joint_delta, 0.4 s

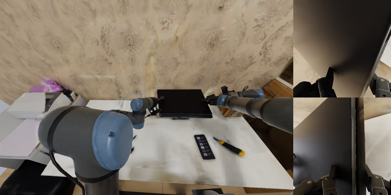R joints -114 -118 -102 -47 148 -14, 592 -466 154, 37 76 -54, 5 -59 -80, 43. L joints -105 -121 -111 14 62 142, 624 -123 160, 57 -63 -54, 11 70 -70, 53. Camera 66 1 753, 72 0 -70, -4 -100 -4

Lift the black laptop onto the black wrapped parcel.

R501500500501504502518 L498501500502501500518
